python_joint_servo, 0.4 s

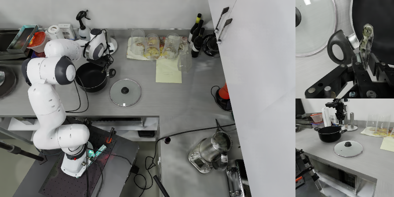R joints 28 25 -19 -114 12 138 6, 597 111 168, -1 2 -100, 6 100 2, 19. Camera -99 -479 1332, 43 16 -89, 35 -94 0
arm.servo_j([0.490, 0.437, -0.330, -1.992, 0.208, 2.403, 0.096])
arm.gripper.move(0.019)

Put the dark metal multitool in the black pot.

arm.servo_j([0.628, 0.353, -0.359, -2.116, 0.150, 2.451, 0.382])
arm.gripper.move(0.000)
